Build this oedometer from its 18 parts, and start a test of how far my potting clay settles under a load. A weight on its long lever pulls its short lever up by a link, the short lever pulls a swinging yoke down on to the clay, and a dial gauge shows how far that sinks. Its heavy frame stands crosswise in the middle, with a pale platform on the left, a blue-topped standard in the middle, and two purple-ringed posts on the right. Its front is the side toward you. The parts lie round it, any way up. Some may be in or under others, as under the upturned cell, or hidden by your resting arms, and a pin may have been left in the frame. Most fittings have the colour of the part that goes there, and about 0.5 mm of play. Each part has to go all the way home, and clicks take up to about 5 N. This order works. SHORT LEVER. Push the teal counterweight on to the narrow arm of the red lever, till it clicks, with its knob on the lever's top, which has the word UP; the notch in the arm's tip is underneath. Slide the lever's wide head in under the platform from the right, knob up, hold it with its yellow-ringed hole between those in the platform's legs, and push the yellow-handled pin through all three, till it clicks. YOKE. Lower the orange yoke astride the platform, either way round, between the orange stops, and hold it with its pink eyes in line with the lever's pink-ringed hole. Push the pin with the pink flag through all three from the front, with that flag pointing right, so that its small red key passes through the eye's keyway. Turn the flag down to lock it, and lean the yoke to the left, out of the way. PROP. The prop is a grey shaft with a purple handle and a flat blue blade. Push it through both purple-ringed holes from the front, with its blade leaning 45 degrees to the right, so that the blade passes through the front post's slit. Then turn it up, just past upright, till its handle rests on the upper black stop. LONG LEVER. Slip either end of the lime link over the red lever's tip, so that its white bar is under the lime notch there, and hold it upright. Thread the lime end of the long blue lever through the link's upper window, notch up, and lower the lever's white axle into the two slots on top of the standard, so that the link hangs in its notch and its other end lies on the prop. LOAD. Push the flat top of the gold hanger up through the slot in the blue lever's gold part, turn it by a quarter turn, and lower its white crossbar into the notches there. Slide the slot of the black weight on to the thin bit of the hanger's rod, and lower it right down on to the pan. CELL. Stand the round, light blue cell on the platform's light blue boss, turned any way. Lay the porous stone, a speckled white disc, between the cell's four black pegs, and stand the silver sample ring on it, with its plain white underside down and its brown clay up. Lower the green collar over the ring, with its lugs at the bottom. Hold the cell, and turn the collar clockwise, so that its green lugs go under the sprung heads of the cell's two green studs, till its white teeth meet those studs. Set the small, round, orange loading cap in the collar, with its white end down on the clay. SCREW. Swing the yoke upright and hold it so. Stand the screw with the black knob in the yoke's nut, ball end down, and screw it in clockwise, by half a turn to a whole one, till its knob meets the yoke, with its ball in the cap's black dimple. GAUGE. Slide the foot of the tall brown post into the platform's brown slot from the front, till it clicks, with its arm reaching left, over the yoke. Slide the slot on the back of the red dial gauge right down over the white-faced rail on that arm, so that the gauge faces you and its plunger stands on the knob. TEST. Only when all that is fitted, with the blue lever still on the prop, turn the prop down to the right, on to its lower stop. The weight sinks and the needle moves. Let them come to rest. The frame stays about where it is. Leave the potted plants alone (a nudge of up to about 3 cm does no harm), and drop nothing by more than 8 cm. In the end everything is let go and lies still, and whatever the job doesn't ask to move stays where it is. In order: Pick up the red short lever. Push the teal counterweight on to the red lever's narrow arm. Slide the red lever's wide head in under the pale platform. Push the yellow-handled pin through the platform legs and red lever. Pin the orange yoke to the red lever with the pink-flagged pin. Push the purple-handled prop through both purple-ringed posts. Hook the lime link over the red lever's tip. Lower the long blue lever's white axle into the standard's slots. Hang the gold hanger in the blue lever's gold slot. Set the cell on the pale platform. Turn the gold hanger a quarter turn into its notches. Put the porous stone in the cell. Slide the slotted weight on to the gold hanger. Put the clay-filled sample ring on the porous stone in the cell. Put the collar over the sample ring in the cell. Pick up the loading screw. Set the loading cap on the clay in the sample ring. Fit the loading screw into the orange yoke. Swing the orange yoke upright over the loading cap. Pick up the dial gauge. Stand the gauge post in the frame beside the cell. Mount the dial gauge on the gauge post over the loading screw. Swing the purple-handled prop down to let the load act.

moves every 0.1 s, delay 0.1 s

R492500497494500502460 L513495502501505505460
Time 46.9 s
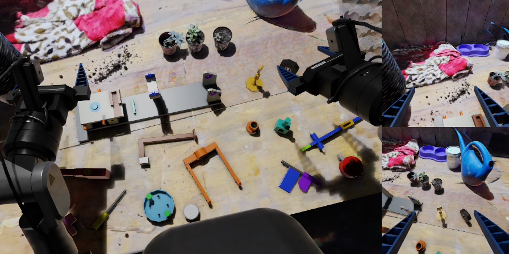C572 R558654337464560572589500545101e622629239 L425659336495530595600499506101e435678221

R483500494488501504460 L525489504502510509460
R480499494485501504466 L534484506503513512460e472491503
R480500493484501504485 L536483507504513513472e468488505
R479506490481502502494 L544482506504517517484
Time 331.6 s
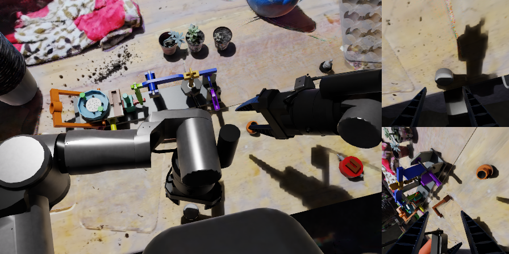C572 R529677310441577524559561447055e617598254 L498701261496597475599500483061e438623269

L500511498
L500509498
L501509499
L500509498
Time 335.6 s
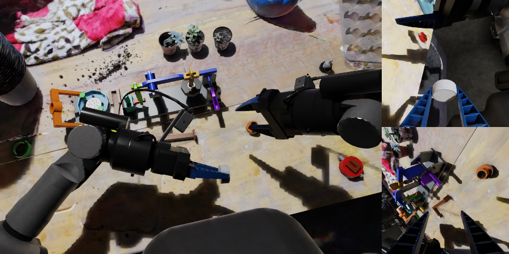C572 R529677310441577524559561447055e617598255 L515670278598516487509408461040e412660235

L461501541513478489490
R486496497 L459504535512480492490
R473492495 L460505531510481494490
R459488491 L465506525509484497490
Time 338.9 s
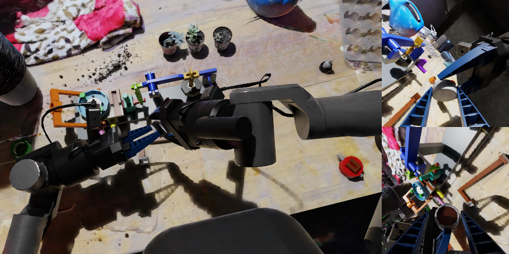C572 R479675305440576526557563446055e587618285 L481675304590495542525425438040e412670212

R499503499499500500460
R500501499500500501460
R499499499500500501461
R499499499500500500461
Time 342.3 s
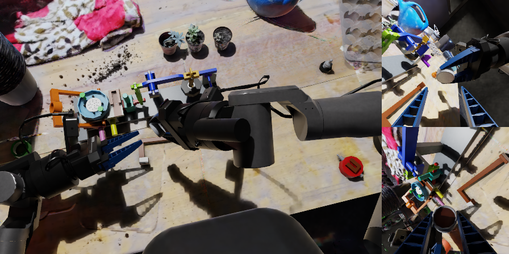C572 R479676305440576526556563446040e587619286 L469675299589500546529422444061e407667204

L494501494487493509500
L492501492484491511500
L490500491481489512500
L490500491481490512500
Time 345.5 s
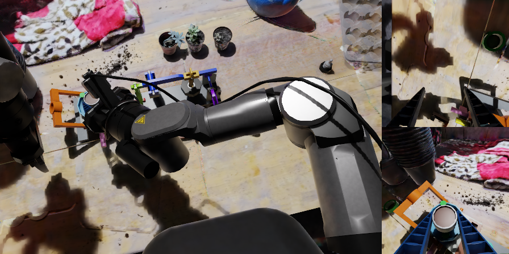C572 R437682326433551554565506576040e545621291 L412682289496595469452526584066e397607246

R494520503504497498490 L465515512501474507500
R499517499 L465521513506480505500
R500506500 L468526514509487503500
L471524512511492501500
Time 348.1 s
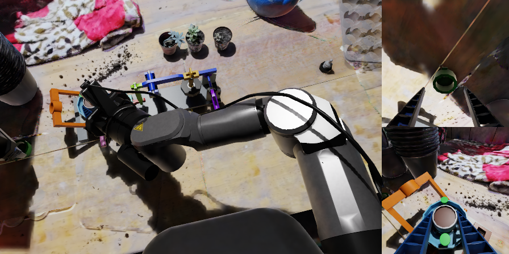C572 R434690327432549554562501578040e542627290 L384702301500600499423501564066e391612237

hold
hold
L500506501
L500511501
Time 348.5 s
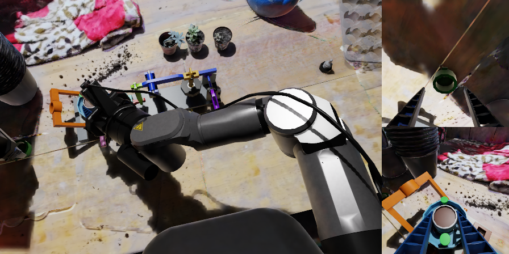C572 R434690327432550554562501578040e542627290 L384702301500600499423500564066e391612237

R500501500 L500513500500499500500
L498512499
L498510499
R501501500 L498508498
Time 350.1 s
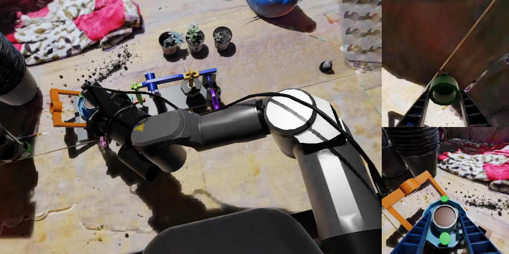C572 R435690327432549554562501578047e542627290 L384710302500600500422500563046e392615239

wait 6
R505492496 L500488499
R509485492501500501500 L501475500
R512486491506500507500 L505460506501506500490
R513492490511500512500 L510453508501511500490
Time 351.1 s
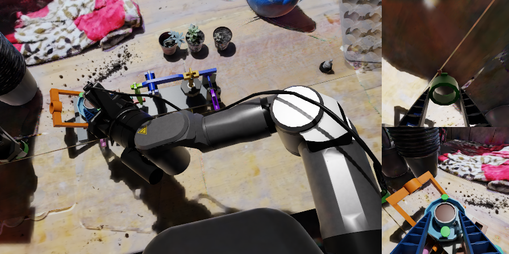C572 R437687325430546555562500579047e545628290 L385704301500600499423501564046e391613238

R515505489509501512481 L514449510501514500490
R513506490507501511481 L516448510501516500490
R509505495504501506489 L521451513501517499490
R505505499 L525454514501518499490
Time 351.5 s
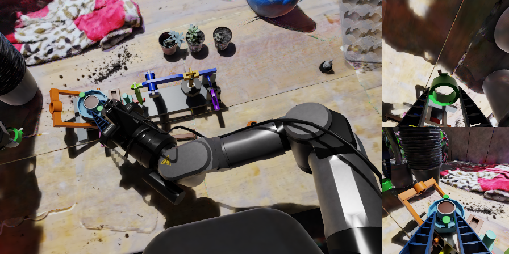C572 R441686322424527560562500579030e554640287 L390685304500600499439501579046e392605239

R502500501500500500480 L533462518501519500490
R501499502500500500480 L539469520501519500490
R501499501500501500489 L544480522501519500490
L546487522501518500490
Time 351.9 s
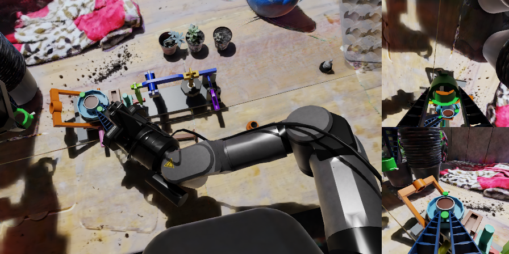C572 R442687321424526560562500578014e555642286 L404672311500600499462501593046e398601245

L547495522500517500490
L547500523500517500490
R500499501500500500505 L545508521500516500490
L543513519500516500490
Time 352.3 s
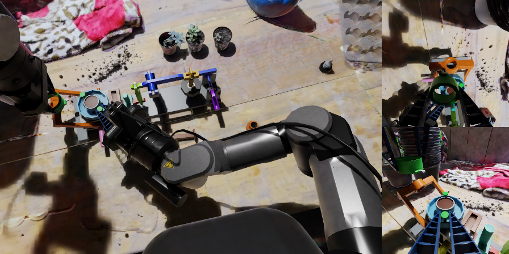C572 R442687321425526560562500578014e554642286 L423671320500600499486501599046e408602255

L534519516500514500490
L528523514500511500490
L514524507500505500490
L505523501
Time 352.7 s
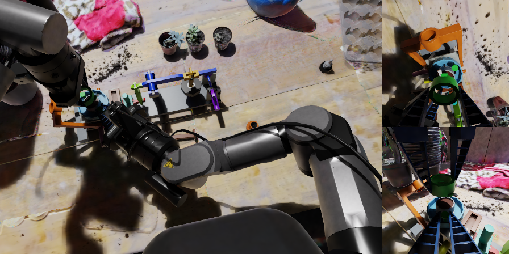C572 R442687321425526560562500578014e554642286 L436679326500600499504501600046e417606263

L498513499
L500505499
hold
hold
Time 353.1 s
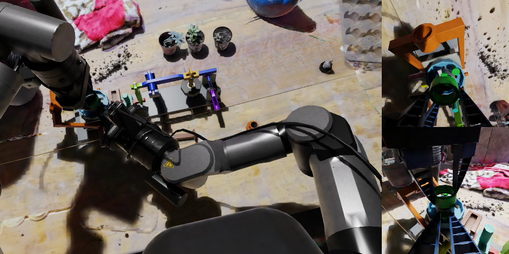C572 R442687321425526560562500578013e554642286 L436683326500600499505501600046e418608263

L500503501500502500490
L500506501501504500490
L500506501
L499504500
L498504500
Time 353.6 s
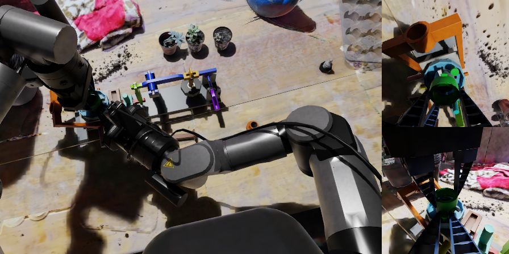C572 R442687321425526560562500578013e554642286 L437685326500600500508500600046e418609263

L500500500
L500500500
L501498501
hold
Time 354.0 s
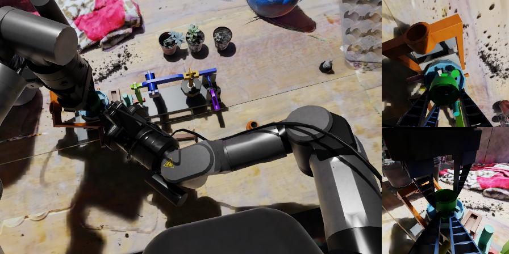C572 R442687321425526560562500578013e554642286 L437686326500600500508500600046e418609263

hold
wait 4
L500497500
L500495501
L500496501
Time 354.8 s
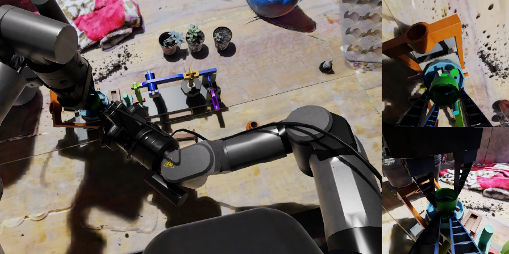C572 R442687322425526560562500578013e554641286 L437685327500600500508500600046e418609263

hold
hold
hold
L500501499
L500503498
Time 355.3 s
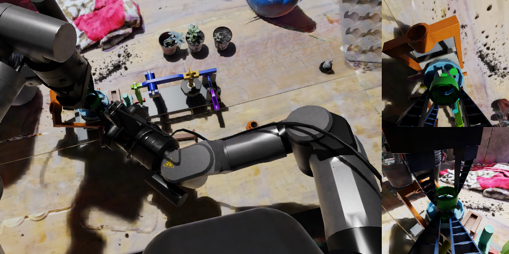C572 R442687322425526560562500578013e554641286 L437684327500600500508500600046e418609263

L499504498
L498505499
L498505500
L498506500
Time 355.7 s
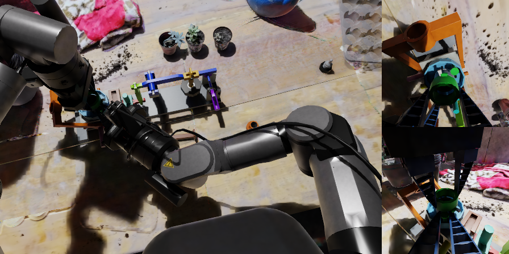C572 R442687322425526560562500578013e554641286 L437685326500600500508500600046e418609263

L498507500
L500500500
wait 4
L498501500500496500490
L497501500500492501490
L497502500500493501490
L497502500500495501490
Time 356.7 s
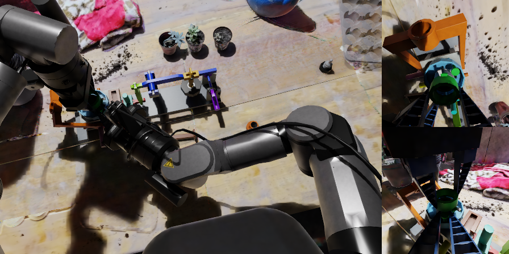C572 R442687322425526560562500578013e554641286 L437685326500600500501500600046e418609263

L497502500500497501490
L496503500
L496503500
L496504500
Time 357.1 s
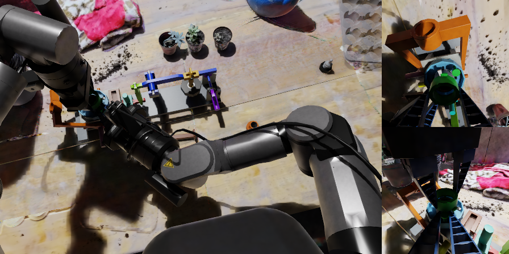C572 R442687322425526560562500578013e554641286 L437685326499600500498500600046e418609263

L496504500
L500500500
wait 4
L499501499500501499490
L499501499500502499490
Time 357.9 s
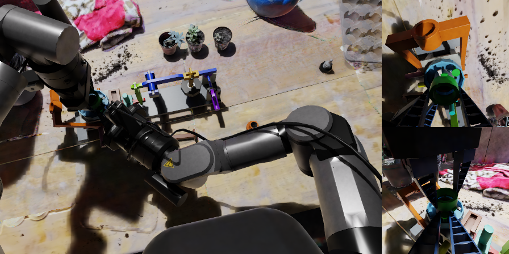C572 R442687322425526560562500578013e554641286 L437685327499600500498500600046e418609263

L498500499500503500490
L498500498500504500490
L497499499500503500490
L497499500
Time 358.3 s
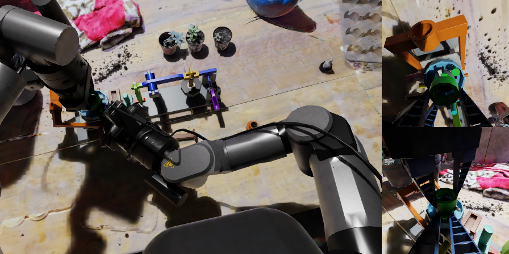C572 R442687322425526560562500578013e554641286 L437685326499600500502500600046e418609263

L498500500
L498500501
L498500501
hold
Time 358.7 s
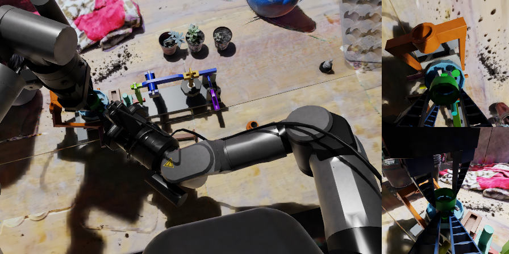C572 R442687322425526560562500578013e554641286 L436685326499600500502500600046e417609263

L499502500
L499503501
L500502501
hold
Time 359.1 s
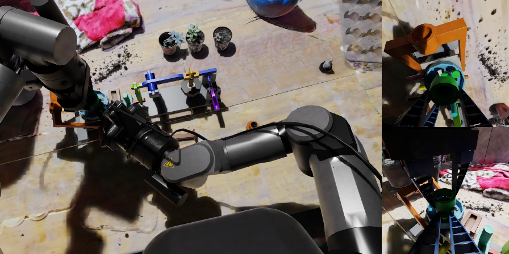C572 R442687322425526560562500578014e554641286 L436685326499600500503500600046e418609263

hold
hold
L500500500
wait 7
L500500500
L501501500
L501502500499501500490
L501504500
L500504499499502500490
L500505499
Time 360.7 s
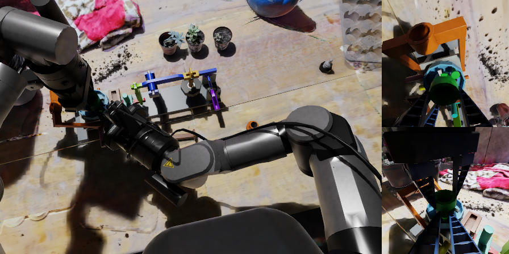C572 R442687322425526560562500578014e554641286 L436686326499600500504500600046e418610263

L500503500
hold
hold
hold
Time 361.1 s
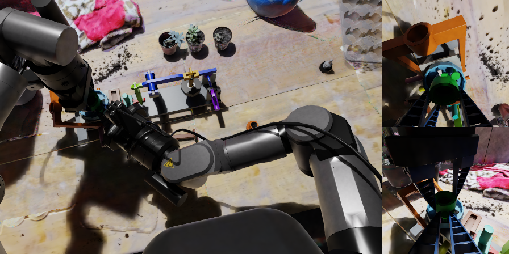C572 R442687322425526560562500578014e554641286 L436687326499600499505501600046e418610263

L500501500500508500490
L500501499500514500490
L500501499500515500490
L500501499500516500490
L500501499500516500490
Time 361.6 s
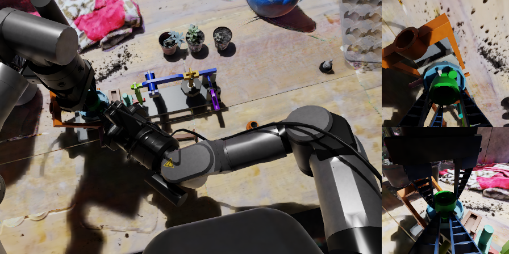C572 R442687322425526560562500578014e554641286 L436687326499600500524500597046e418610263

L500501499500516500490
L500501499500516500490
L500501500500515500490
L500501500500515501490
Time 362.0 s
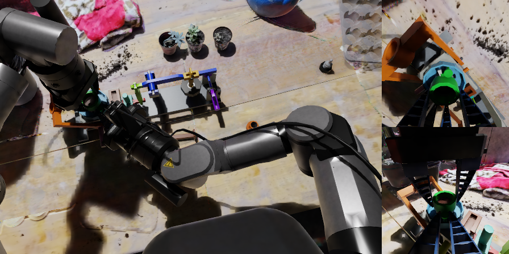C572 R442687322425526560562500578014e554641286 L436687326500600500547500588046e418610263

L500501500500516501490
L500500499500516500490
L500500499500516500490
L500500500500509500490
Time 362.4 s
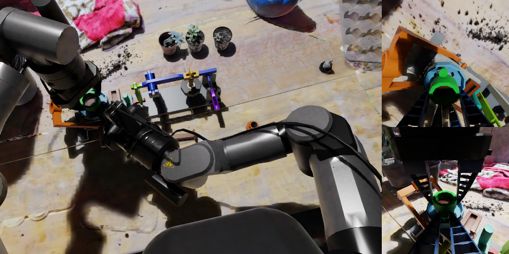C572 R442687321425526560562500578014e554641286 L436687326499600501566500575046e419611264

hold
hold
hold
hold
R501500501500500500514 L500501500500500500514
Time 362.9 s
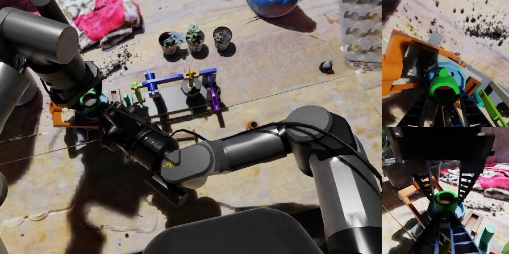C572 R442687321424526560562500578013e554642286 L436687326499600501569500572046e419611264

R501500501500500500513 L500501500500500500509
R500500500500500500509 L500500500500500500507
R498500498
R498500497
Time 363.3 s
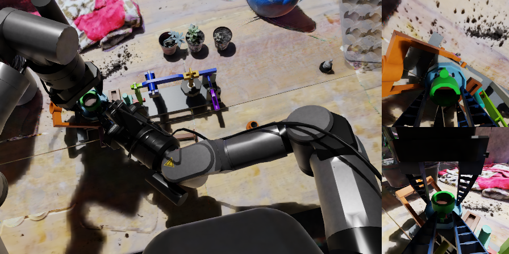C572 R442687322425526561563499578025e555641286 L436687326499600501569500572055e419611264

R499500498
R499500498
R507498490
R516495483
R532498484498504500500
R542500487495509500500
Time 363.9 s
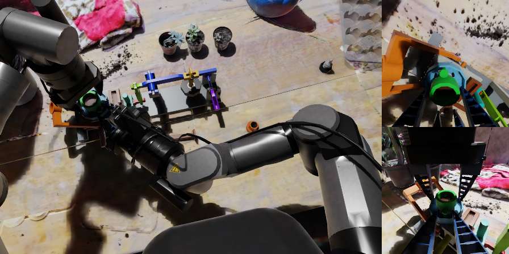C572 R446685318425526561563500578026e559641286 L436687326499600501569500572055e419610264

R549504489493513499500 L501488500
R552504491491515500500 L501476500
R555505493491517500516 L514480492500494497500
R555505494491517500516 L527490482499489495500
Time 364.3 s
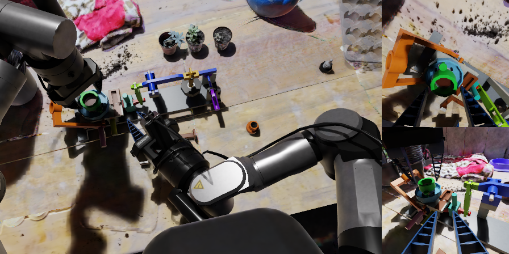C572 R466685315438533571577507564029e569643284 L438682325500600500568500573055e418608263

R555505496490517500510 L537500475499488494500
R555504500490517501500 L540506473499486493500
R555504504491517501500 L542509473498485492488
R555505506491518500500 L543509475498485493488
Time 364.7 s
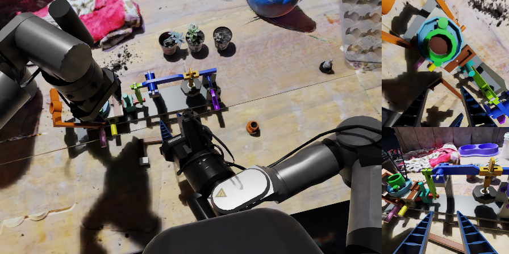C572 R488687315456543579590514542041e579644281 L454682316509600500551495586052e413607260

R555504510491518500500 L545509478499486493493
R554503512491517500500 L546509481499486493500
R555502514492517500500 L546510485499485493500
R554502514492517500500e526490488 L549511487498486492500
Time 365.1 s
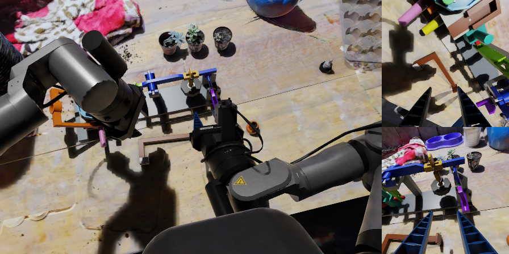C572 R510689319477554581597518516041e588641278 L473685309520598502529492595043e412609260

R554502515492517500500e525489488 L549512488498486493500
R555502515492518500500 L548512490499486493500
R555502515492518500500 L549512491499487493500
R555502516492518500500 L549512492498486493500
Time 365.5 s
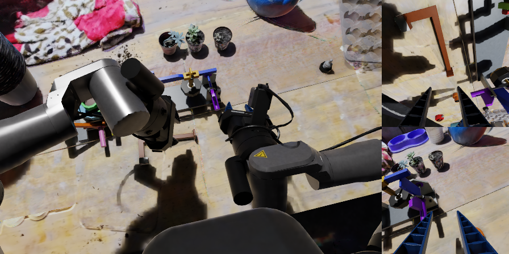C572 R531690325496564577598519490041e598635274 L493688306530595506505492599043e417613263

R554502517492517500500 L550512494498485493500
R554501518492517500500 L550512497499485493500
R554501521492518500500 L547512502499486493500
R553501523492519499500 L544510507499487494500
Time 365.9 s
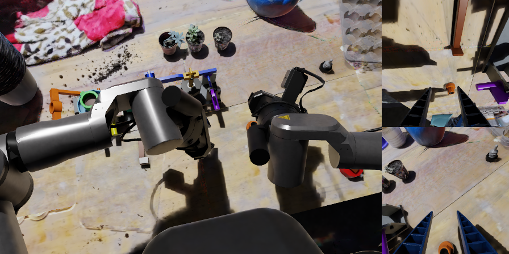C572 R552692331513573567592516464041e605627271 L514693305538592512481494598043e427617267

R551500527492518499500 L538509511499488495500
R548500529493517500500 L535509512499490495500
R546499530493517500500 L527507513500491496500
R542500529493516500500 L521506511500492497500
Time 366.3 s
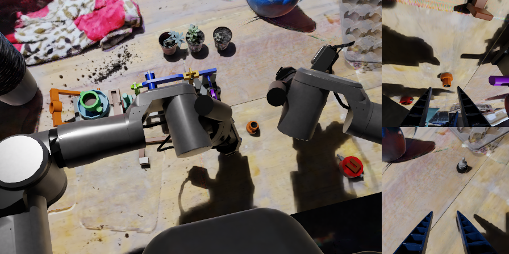C572 R572693342529581551580509441041e605623272 L529696310543589518465498594043e438622270

R534500527494514501500 L519506510499493497500
R530501523495513501500 L520506510499493497500
R525500519496511500500 L512504506500496498500
R521500516496509500500 L504502502
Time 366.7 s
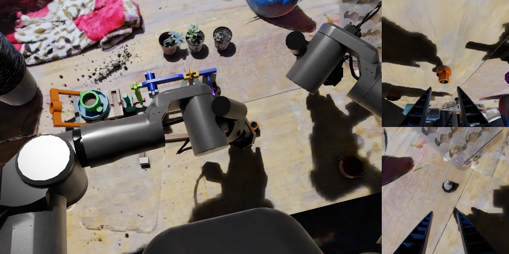C572 R586693352537585538568503426041e600624276 L537698314544587521456500590043e445625270

R519501514496508500500 L499501501
R519501514496508500500 L499501501
R511500508498505500500
R503500503
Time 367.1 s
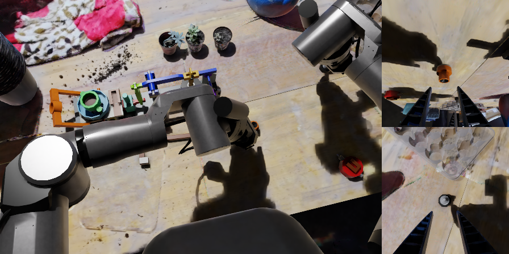C572 R593694358541587529559499420041e594624281 L538698314545587522455500590043e446625270

hold
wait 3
R504510503500503500500 L503509501500503500500
R507518505500505500500 L506515503500506500500
R507520504499505500500 L507517501499506499500
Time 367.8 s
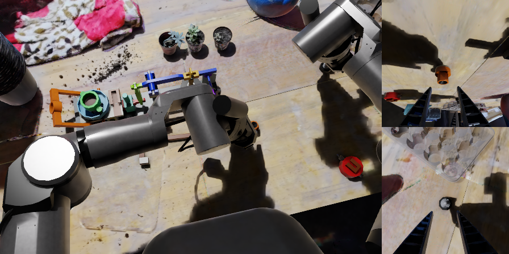C572 R594696359542587528557499418041e592625282 L538700315545587521459500591043e447626270

R507516503500503500500 L505511500
R506512503 L503506500
R506510501 L503503499
R505509501 L502503499
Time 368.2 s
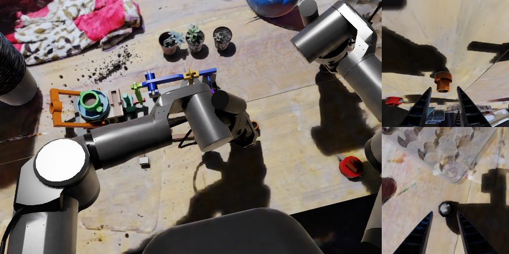C572 R597702361542587527554500416041e589628283 L540704316547586519462500593043e449629269

R504508501 L502503499
R503506500 L501503499
R503506500 L501502499
R503507500 Le502494501
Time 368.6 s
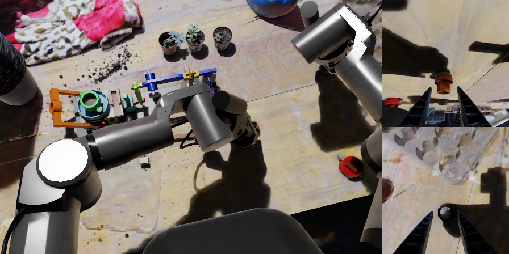C572 R598704362542587527554500416041e588629283 L541705316547586519462500593043e450630269

R504507500 Le502494501
R503505499499500499460 L499499501500500501460
R502502499499500499460 L499499501500499501460
R500501499499500500472 L500499500500500500472
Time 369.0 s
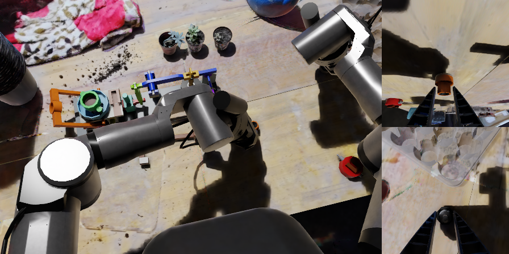C572 R599706362543586526554499416025e587630283 L541705316546587518462501592025e451629269

R500500499500500500479 L501499499500501500480
R500500499500500500479 L501500499500500500479
R501500499500500500479 L500500500500499500479
R502500499
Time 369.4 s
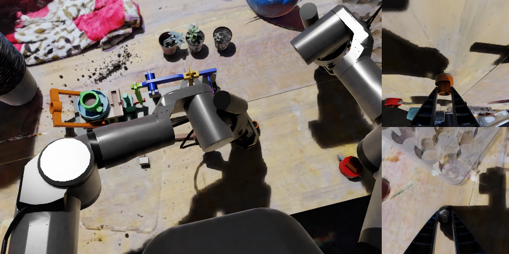C572 R598706362543586526554499416022e586630283 L541705316546587518462501592022e451628270

hold
hold
hold
R499487500 L498487499
R499473499 L496474499
